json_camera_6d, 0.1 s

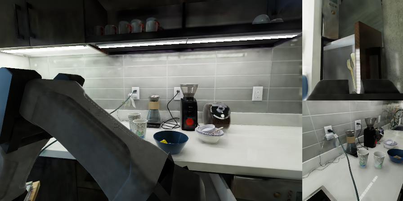R 112 285 253, 54 55 64, -11 80 -60, 0. Camera 315, -1 -99 -11
{"arm": {"position": [0.112, 0.285, 0.253], "rotation": [0.837, -0.247, -0.489, -0.113, 0.795, -0.595], "gripper": 0.000}}

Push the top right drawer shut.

{"arm": {"position": [0.106, 0.284, 0.250], "rotation": [0.854, -0.211, -0.476, -0.106, 0.825, -0.555], "gripper": 0.000}}
